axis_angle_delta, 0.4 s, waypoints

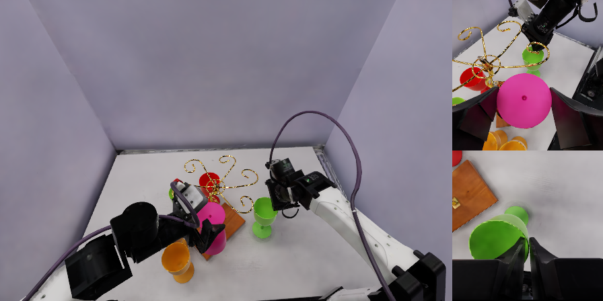R 300 -182 185, 48 8 -87, 18 -98 0, 5. L 193 30 349, 56 -80 -22, -82 -58 -1, 74. Camera -51 6 831, 69 -3 -72, -5 -100 0

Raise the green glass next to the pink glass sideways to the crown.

right position: 0.3 0.2 1.3; rotation: 0.58 -0.82 -0.04 1.3; gripper: 0.0
left position: 0.0 0.0 0.1; rotation: -0.71 -0.69 -0.10 1.1; gripper: 6.2
